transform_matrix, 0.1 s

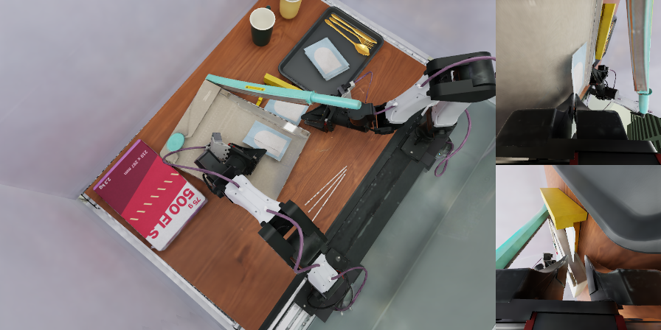R 344 -93 29, 90 15 -41, -39 -16 -91, 35. L 393 109 63, 11 -86 -50, 8 -50 86, 1. Camera 268 330 954, 14 -18 -97, -78 -62 0
right matrix: 0.199 -0.391 0.899 0.344 -0.976 -0.158 0.147 -0.093 0.084 -0.907 -0.413 0.029; gripper: 0.035
left matrix: 0.991 0.082 0.109 0.393 0.136 -0.498 -0.856 0.109 -0.016 0.863 -0.505 0.063; gripper: 0.001

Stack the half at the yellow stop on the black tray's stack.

right matrix: 0.214 -0.365 0.906 0.358 -0.973 -0.167 0.163 -0.084 0.092 -0.916 -0.390 0.036; gripper: 0.034
left gripper: 0.000
